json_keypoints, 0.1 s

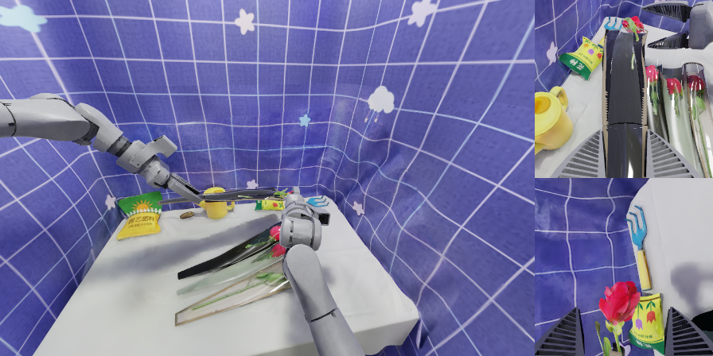R 655 -77 154, 90 -8 -43, -42 11 -90, 96. L 585 267 230, 19 -60 -78, -90 -42 10, 48. Base. Camera 43 26 619, 86 0 -51, 0 -100 0
{"right": {"points": [547.1, -67.4, 204.7, 679.4, -83.6, 205.9, 631.0, -70.7, 101.2]}, "left": {"points": [562.1, 338.3, 323.4, 554.9, 252.5, 233.3, 615.8, 280.9, 226.7]}, "base": [0.0, 0.0, 0.000]}

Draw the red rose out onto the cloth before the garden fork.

{"right": {"points": [554.5, -68.2, 196.4, 686.7, -84.8, 196.9, 637.9, -70.8, 92.5]}, "left": {"points": [562.0, 338.3, 323.4, 574.3, 261.4, 231.3, 596.3, 271.7, 228.9]}, "base": [-0.1, 0.1, 0.001]}
